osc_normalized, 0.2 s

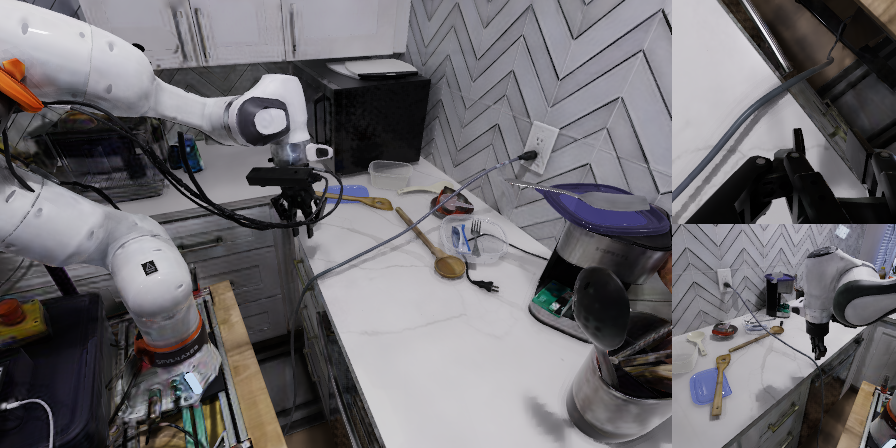R 320 50 112, -2 -24 -97, -68 72 -16, 36. Camera 112 -558 582, 36 74 -57, 90 -44 -1

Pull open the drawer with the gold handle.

[-0.004, 0.170, -0.034, -0.064, -0.035, 0.132, 0.18]
